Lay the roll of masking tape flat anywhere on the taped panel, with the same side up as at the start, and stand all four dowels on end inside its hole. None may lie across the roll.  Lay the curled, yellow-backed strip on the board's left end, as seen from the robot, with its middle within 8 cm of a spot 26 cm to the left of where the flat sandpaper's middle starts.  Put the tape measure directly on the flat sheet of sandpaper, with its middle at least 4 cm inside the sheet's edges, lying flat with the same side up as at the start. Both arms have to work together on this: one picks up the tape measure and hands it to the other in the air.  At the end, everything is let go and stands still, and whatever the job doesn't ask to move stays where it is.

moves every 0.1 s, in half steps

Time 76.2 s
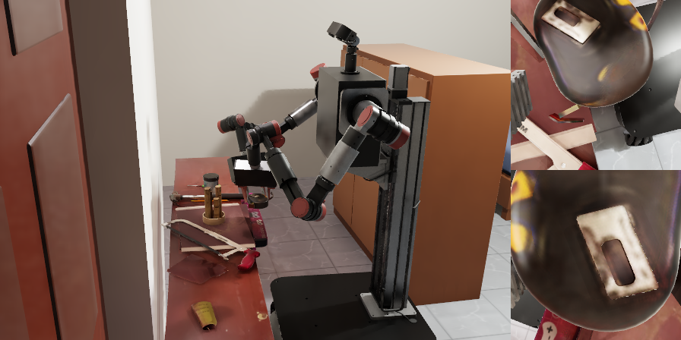C520 R503686690521589459411500454066e523651772 L505676677506586550599500487070e539652597

L498516498
L500514498
L500514500
L500514500
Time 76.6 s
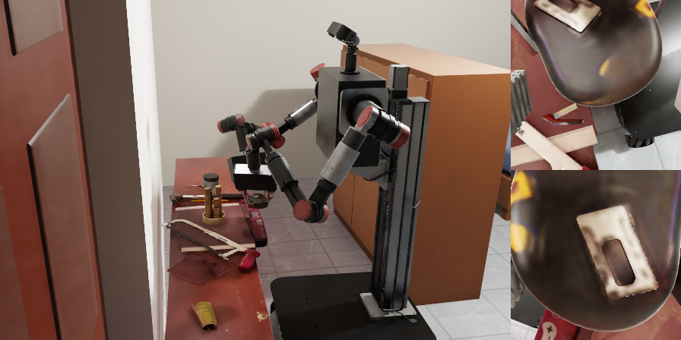C520 R503686690521589459411500454066e523651772 L505679677507586550599500487070e541653597

L500512500
L500510500
L500510502
L500510502
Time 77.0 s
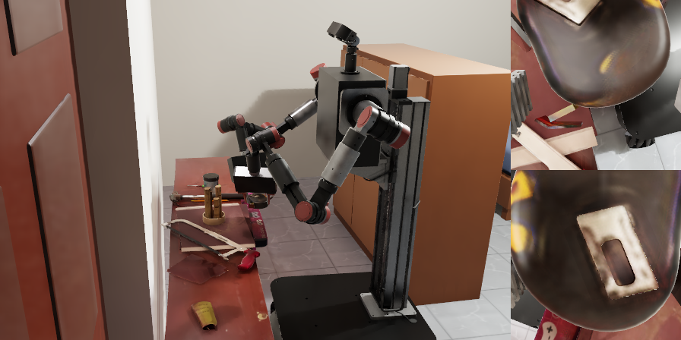C520 R503686690521589459411500454066e523651772 L505681677507586550599500487070e542654596

L500508502
L500508502
L500508502
L502508504
